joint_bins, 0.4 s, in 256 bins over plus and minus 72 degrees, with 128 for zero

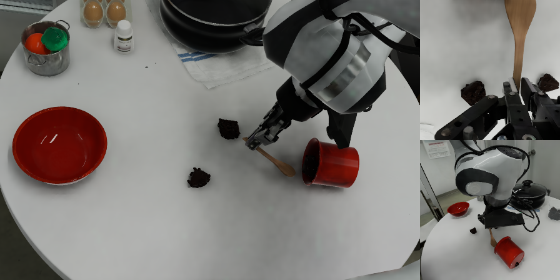R joints -34 58 20 -108 10 155 -89, 541 -62 66, -3 39 -92, -85 48 23, 9. Camera 1 197 862, 55 -18 -81, -10 -98 15

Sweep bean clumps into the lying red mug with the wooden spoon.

122 131 132 130 120 120 107 0
